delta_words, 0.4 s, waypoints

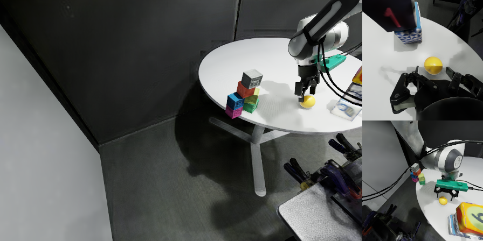R 551 565 649, 21 92 -32, -83 0 -56, 88. Camera 605, -6 72 69, 100 8 0

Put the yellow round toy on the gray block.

R right 5 down 15 near 10 cw 1
